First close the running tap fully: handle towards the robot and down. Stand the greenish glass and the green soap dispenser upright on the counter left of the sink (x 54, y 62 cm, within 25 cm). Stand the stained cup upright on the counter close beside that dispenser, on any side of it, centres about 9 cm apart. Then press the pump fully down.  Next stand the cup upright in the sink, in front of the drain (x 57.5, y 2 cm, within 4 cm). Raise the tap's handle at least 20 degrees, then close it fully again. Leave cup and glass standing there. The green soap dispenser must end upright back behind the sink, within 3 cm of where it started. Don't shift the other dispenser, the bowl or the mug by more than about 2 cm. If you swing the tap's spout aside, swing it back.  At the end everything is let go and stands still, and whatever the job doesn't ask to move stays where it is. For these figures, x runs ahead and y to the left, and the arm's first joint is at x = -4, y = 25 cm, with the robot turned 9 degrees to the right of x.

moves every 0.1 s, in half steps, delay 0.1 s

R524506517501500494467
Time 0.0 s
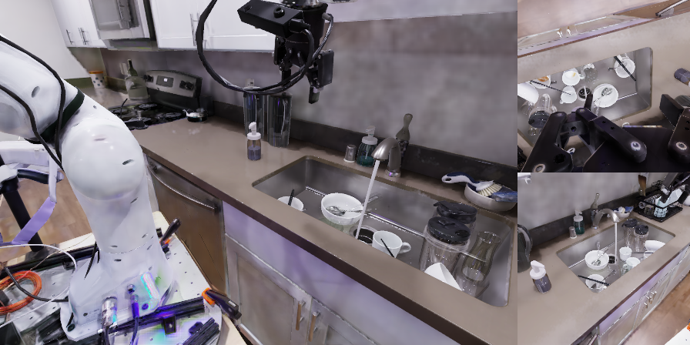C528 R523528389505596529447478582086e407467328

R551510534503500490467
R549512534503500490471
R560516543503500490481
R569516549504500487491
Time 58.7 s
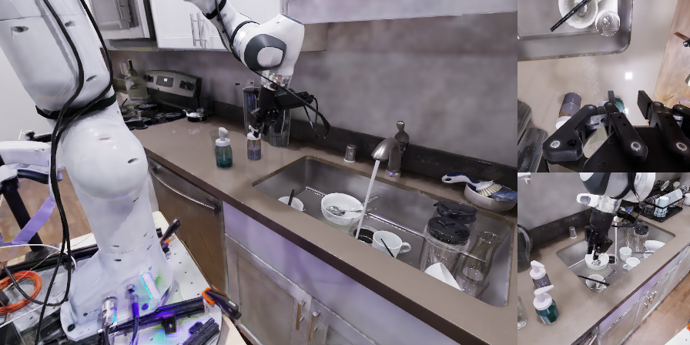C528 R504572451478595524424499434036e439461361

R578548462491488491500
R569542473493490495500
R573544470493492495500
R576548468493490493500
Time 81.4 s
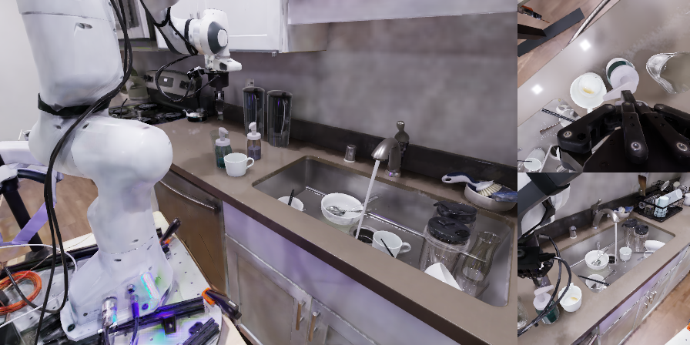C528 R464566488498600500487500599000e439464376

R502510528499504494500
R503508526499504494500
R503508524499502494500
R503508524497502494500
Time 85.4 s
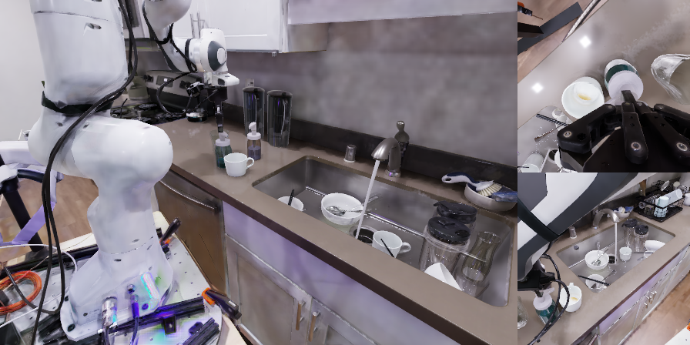C528 R464579490501600500488500599000e440466382

R501574504
R501574504
R501574504
R501574504
R501574504
R501574504
R501574504
R501574504
R501546506
R501518508
R501476510
R502434514
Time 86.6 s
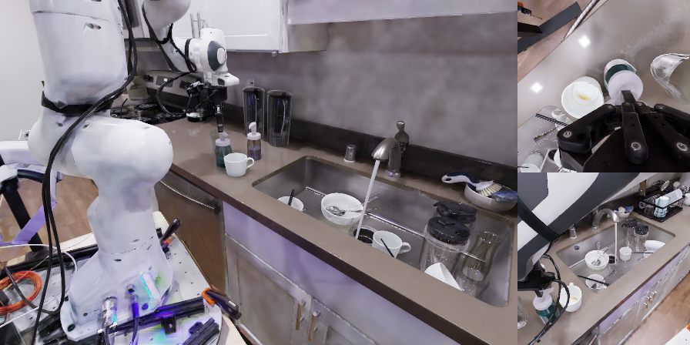C528 R464578490501600500488500599000e440466380

R509412493500512500500
R514408472502524502500
R519418443504536501536
R522426424506544501536
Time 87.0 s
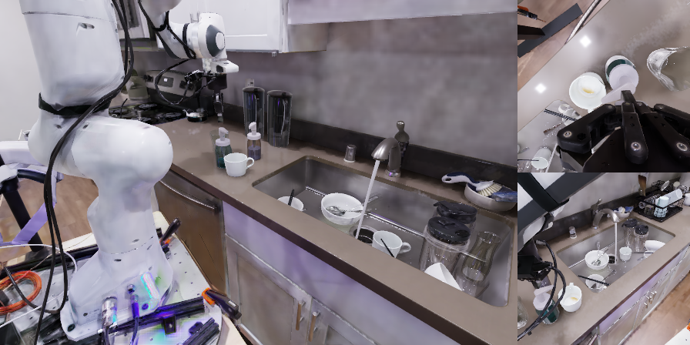C528 R465565487502600500497500600003e438464374

R521448413506550503533
R516466407508550503523
R511502414508552503514
R508530424510552503505
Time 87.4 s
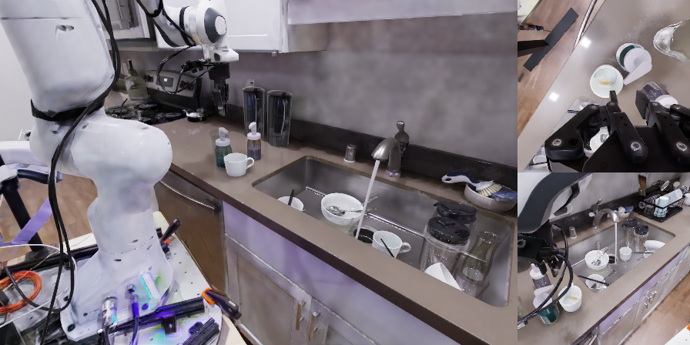C528 R470558475503600501521498598036e436461363

R507562445510548503500
R505576463512542500500
R505576477512536500500
R503560490510526501500
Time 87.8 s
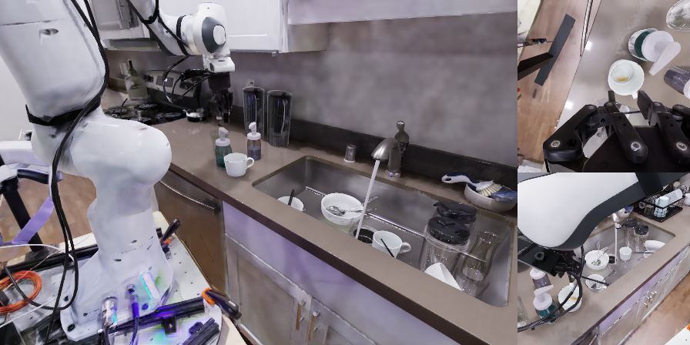C528 R471568466504600502542496591036e434460357

R503546496510522499500
R504536501510518499500
R507532505508516499500
R507528507508512499500
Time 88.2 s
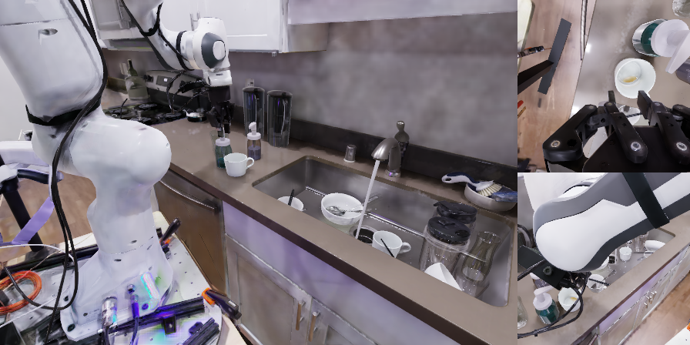C528 R471575463504600504550495587036e434460357

R507524509508512499500
R508522511508510499500
R508522511506510499500
R508522513506510497500
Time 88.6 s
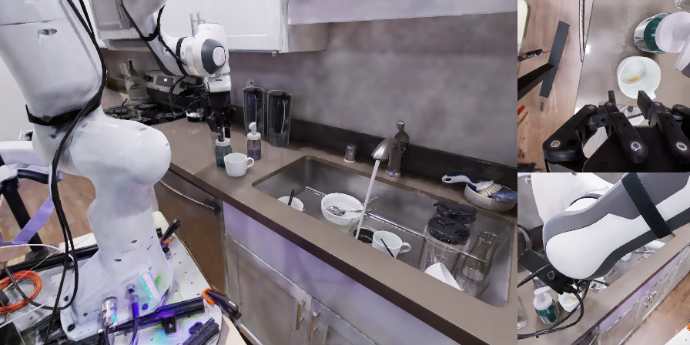C528 R471578462504600504554494584036e434460357

R506522515506508497500
R506516517506506497500
R508512517506504497500
R508508517506502497500
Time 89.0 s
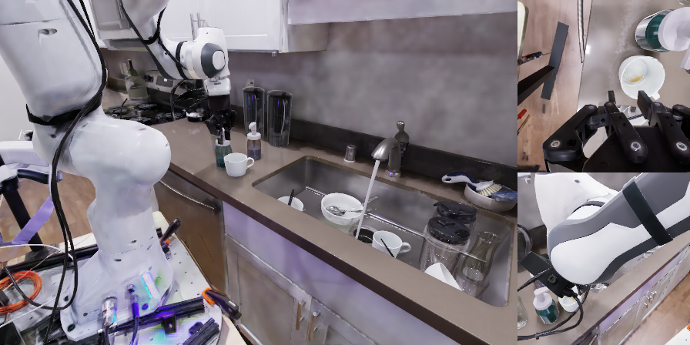C528 R471580462504600504556494583036e434460358

R510506517506502497500
R508506517
R509504519
R506504515
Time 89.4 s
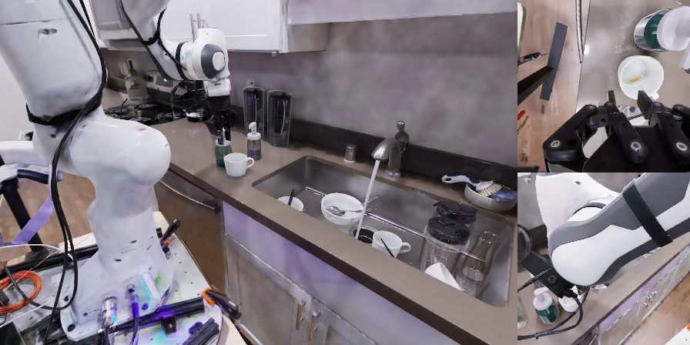C528 R471580463505600506556492582036e434460358

R506504511
R503502508
R503500504
hold
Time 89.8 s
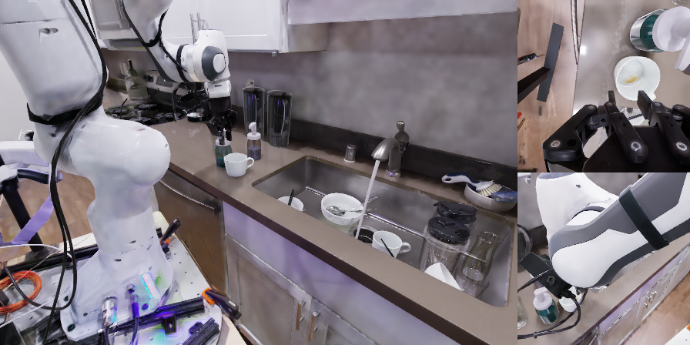C528 R472581464505600507557491582036e434460359

hold
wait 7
R500530500
R500560502
R500558502
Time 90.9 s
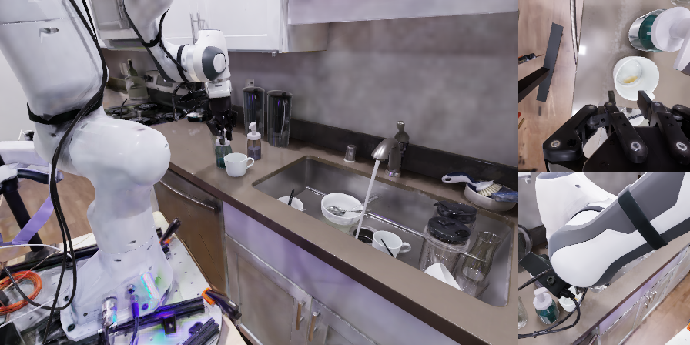C528 R472582464506600507556491582036e435461361

R502578502
R502586502
R502576500
R500580500
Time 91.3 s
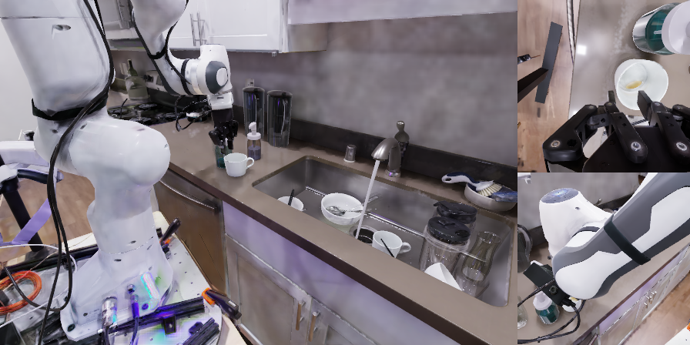C528 R472593465505600506556492582036e438462368

R502580500
R500558500
R500552498
R500544498
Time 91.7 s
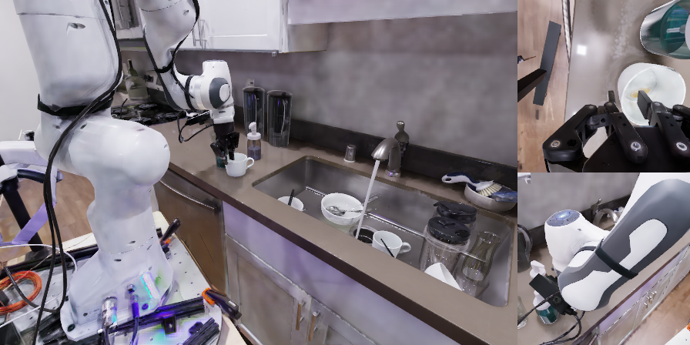C528 R473603465505600506556492582036e441464375

R500530498
R502518498
R501508496
R501502496
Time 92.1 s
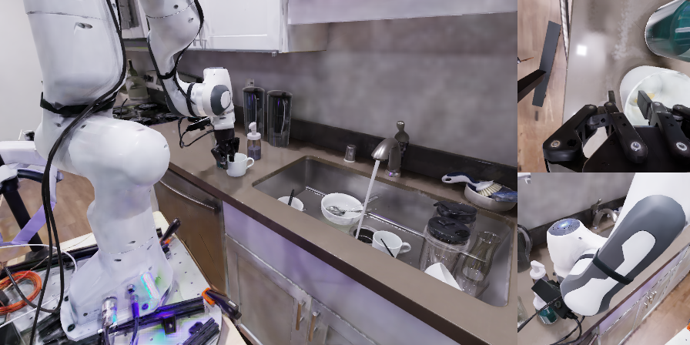C528 R473606466505600506556492582036e443465378

R502500498502500500464
R499500496502500500464
R499500496502500500468
R499502494500500500478
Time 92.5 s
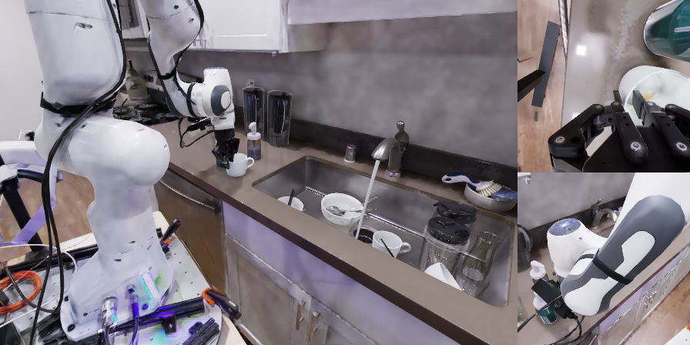C528 R473606466505600506557492582012e443465378

R499502494500500500488
R497502494500500502493
R497502492500500502494
R497502492498500502494
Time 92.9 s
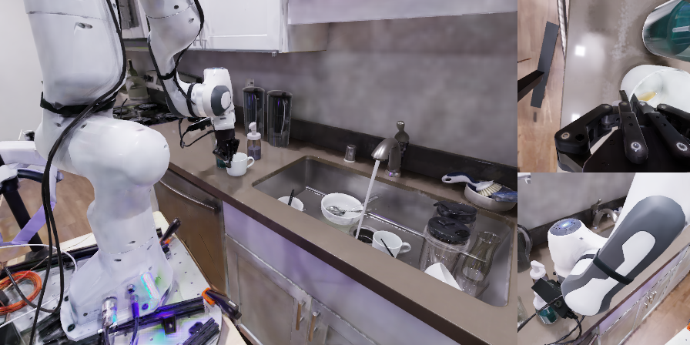C528 R473606466505600507557491582006e443465378

R497502492
R497502492
R497502492
R497502492
R501486490
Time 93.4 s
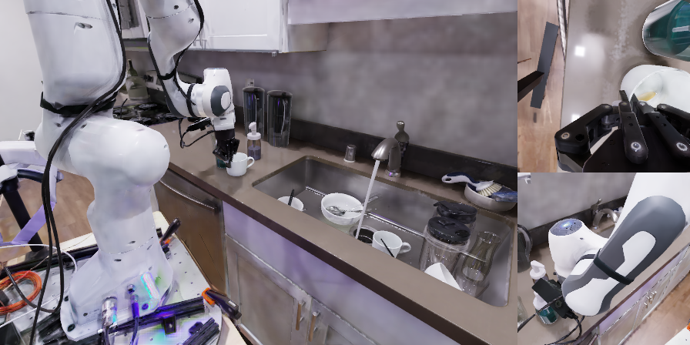C528 R473606466505600507557491582006e443465377

R504472485
R508454481
R509436479
R508442487
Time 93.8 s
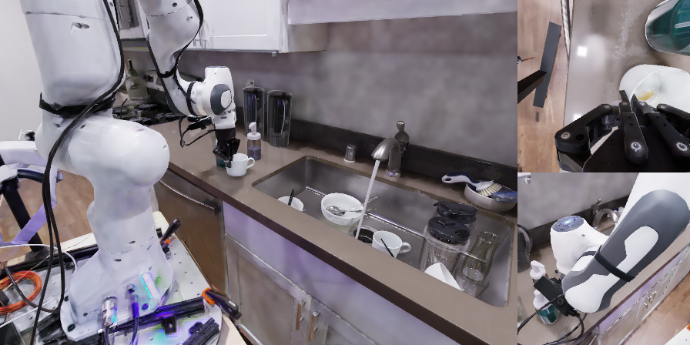C528 R474604463504600505557494582006e442464375

R508448499
R505460505
R503470510
R504474512
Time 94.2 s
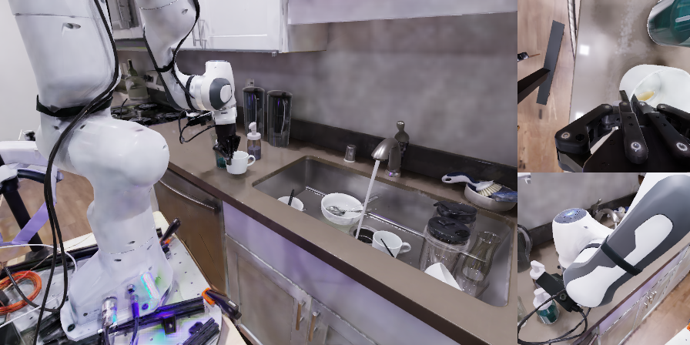C528 R474601461504600505557494582006e440463371

R504474512
R504476512
R503480510
R501488508
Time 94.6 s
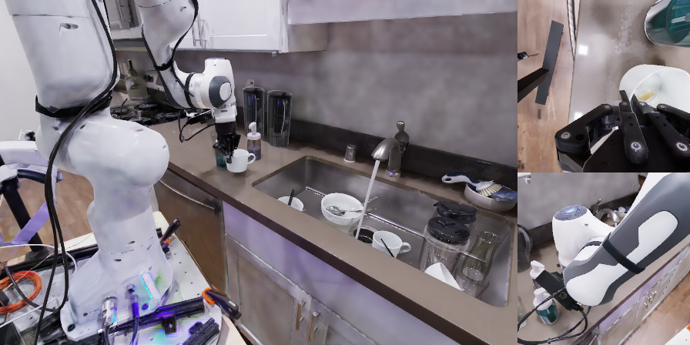C528 R474598462504600506557492582006e440463370

R501496508
R499502506
R499504506
R499506504
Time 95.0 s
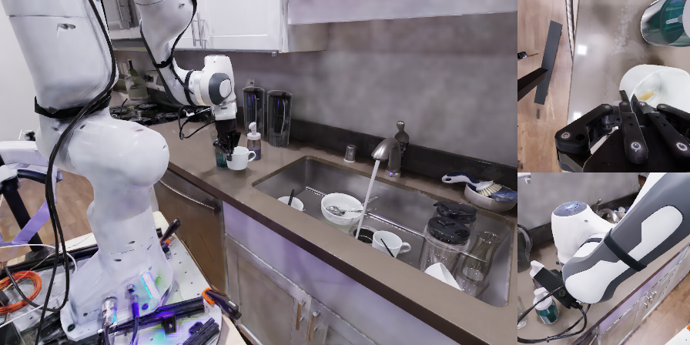C528 R474597462505600506557492582006e439462369

R499506504
R499506504
R501506504
R501506504
R502504502
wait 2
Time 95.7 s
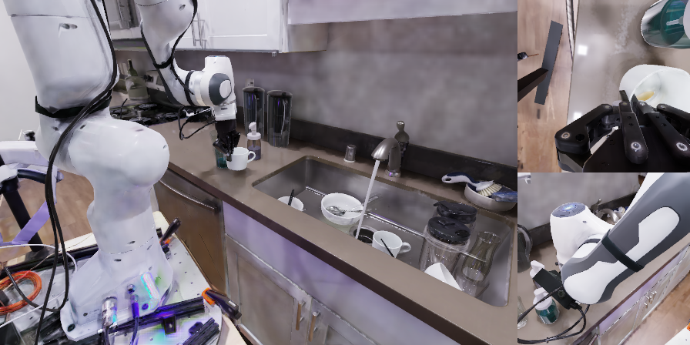C528 R474598463504600506557493582006e440462370

hold
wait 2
R526494486502498498495
R553488473
R551488473
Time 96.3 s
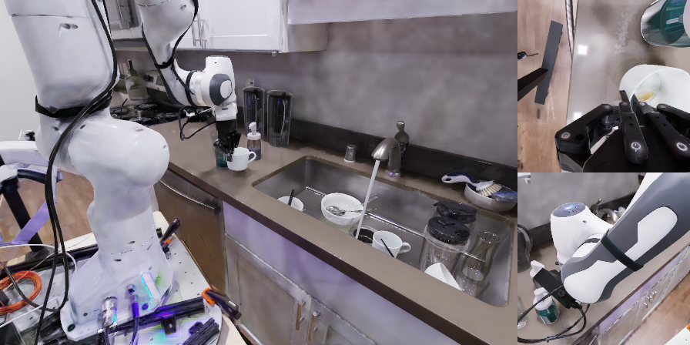C528 R477598462504600506556493582006e440463370

R564482465502496500494
R569476461
R579472455502494500495
R563474459
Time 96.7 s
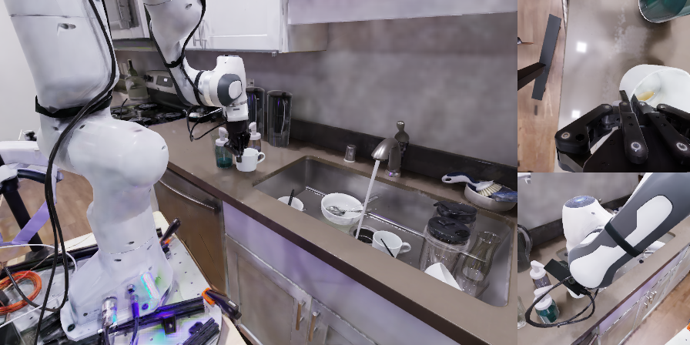C528 R487597458504600507555492583006e442462369

R563478457500494498495
R565482455500494498495
R572484450500494500495
R559486458
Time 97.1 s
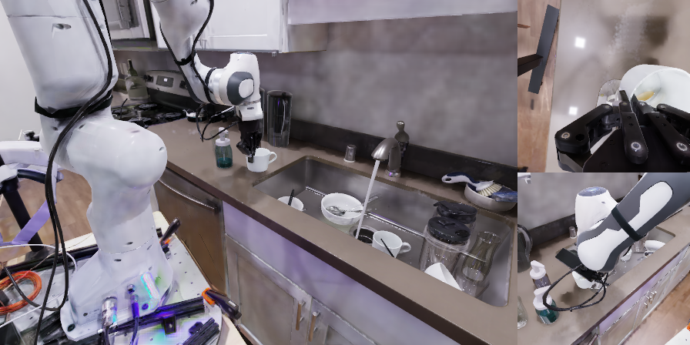C528 R498595452505600507553492584006e443462367

R563492455500494500495
R565498455500494500495
R572502452500494500495
R560504462
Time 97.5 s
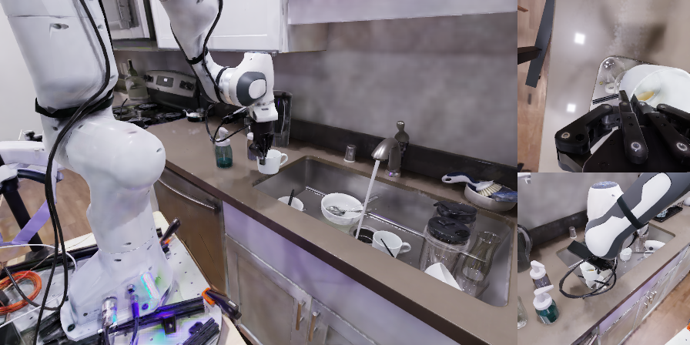C528 R509595445504600507551491585006e445462366

R564510461500494500495
R567518461498494500495
R577522458498494500495
R566520465
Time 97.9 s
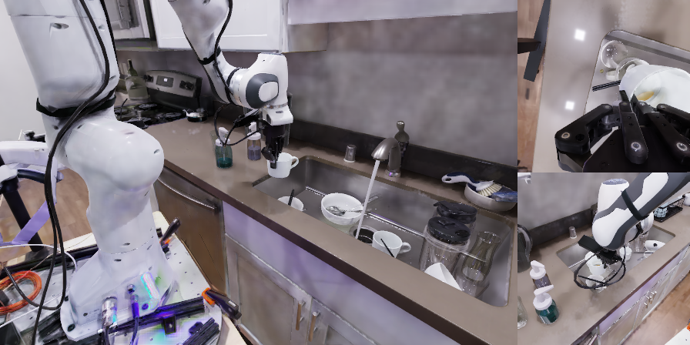C528 R517596440504600507549492587006e447463366

R568522465500496500495
R572522464500494498495
R582524461500494498495
R569520469
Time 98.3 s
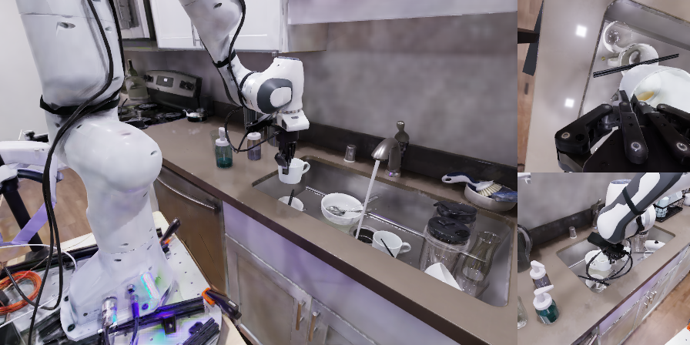C528 R527599434503600507548493588006e451464369

R570526467502496498495
R574530466
R582536461502494498495
R570530469
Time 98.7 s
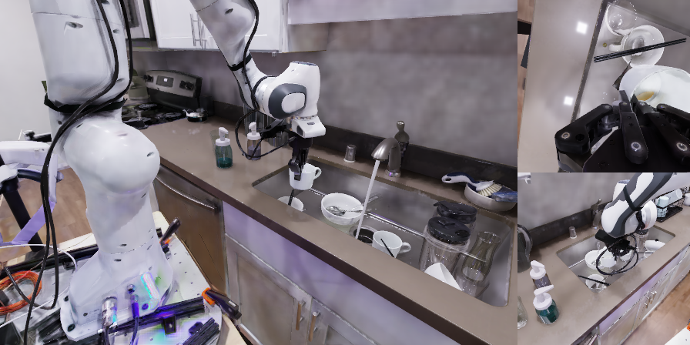C528 R536602428502600507546493588006e456466371

R572538468
R575544470501496496495
R582550465501496496495
R569542471
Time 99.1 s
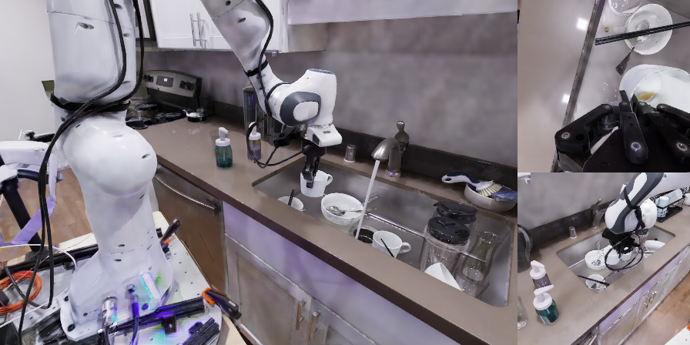C528 R545607423502600507544493589006e462469374

R570548469
R571554471499496496495
R576560468
R563552474
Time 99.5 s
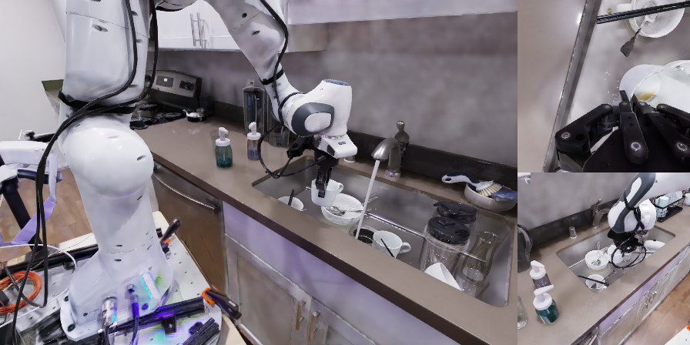C528 R554613418502600507543493590006e469474377

R563558474
R565562475
R569568473
R558556478
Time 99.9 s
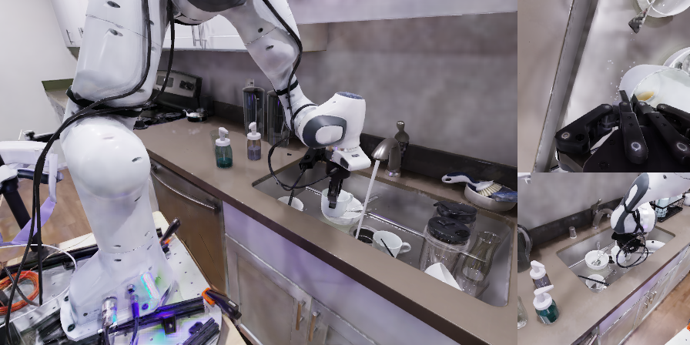C528 R563621413502600506543494590006e477480380

R558564480503498496495
R556572483503498496495
R560580482
R549566486
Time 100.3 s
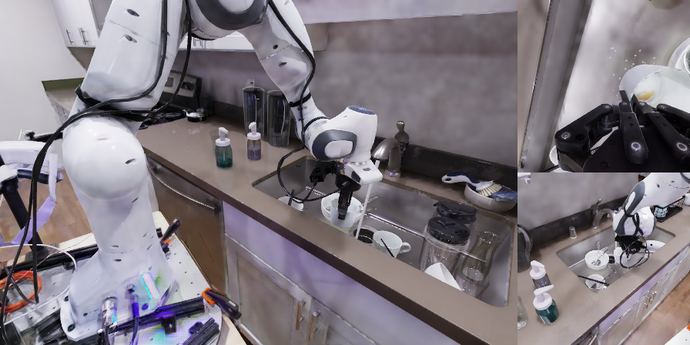C528 R569629410502600507542493590006e484486381

R540576495
R529582506
R522586511
R517568510
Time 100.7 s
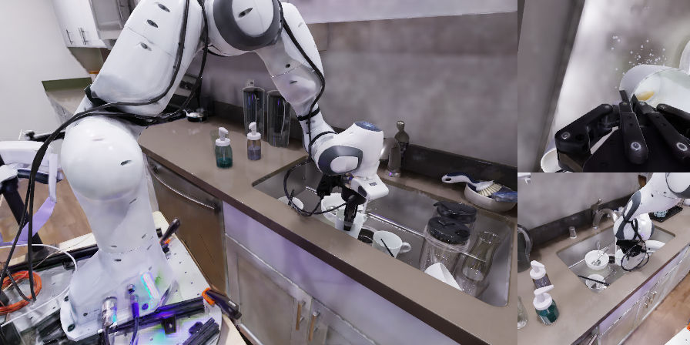C528 R573639409502600506542493591006e490494383

R515562506
R515552504
R513548504
R512542502
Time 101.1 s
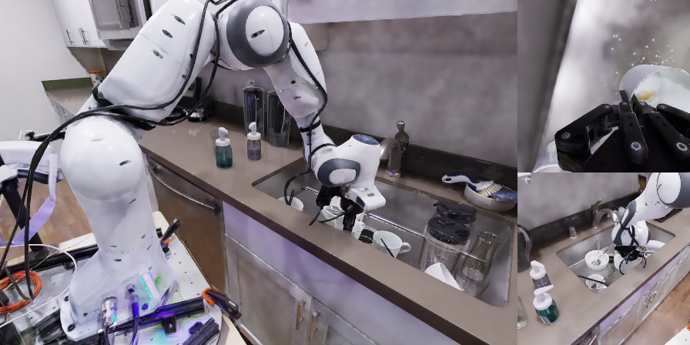C528 R574647410502600506542494591006e493500385

R510538503
R510532501
R508528501
R506526501
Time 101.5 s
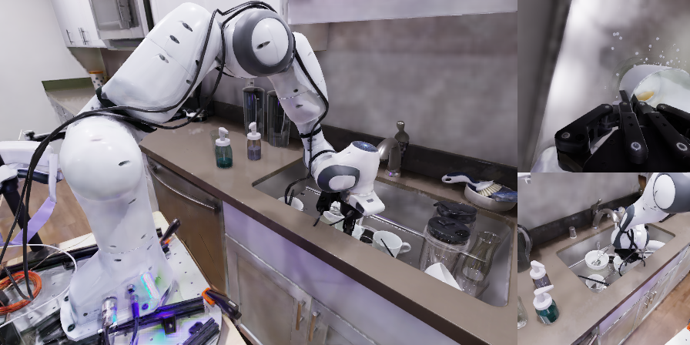C528 R574652410502600506542494591006e495503385

R506526501
R506526501
R506520501
R506516499
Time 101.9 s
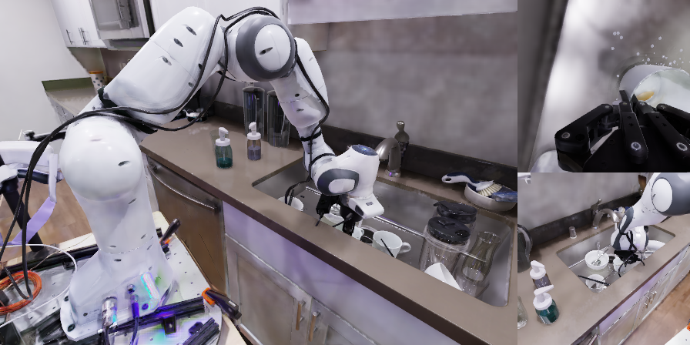C528 R575654411502600506542493591006e496505386

R502514500
R502514498
R502514498
R502514498
